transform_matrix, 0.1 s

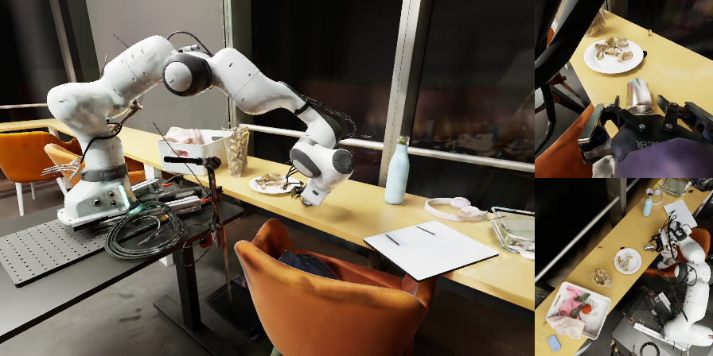R 528 -417 38, 47 64 -62, 82 -57 3, 83. Camera -306 -961 466, 70 62 -34, 66 -75 -1
matrix: 0.333 0.820 0.466 0.528 0.518 -0.572 0.636 -0.417 0.788 0.030 -0.616 0.038; gripper: 0.083

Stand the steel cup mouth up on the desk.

matrix: 0.330 0.819 0.469 0.531 0.469 -0.573 0.672 -0.412 0.819 -0.001 -0.573 0.034
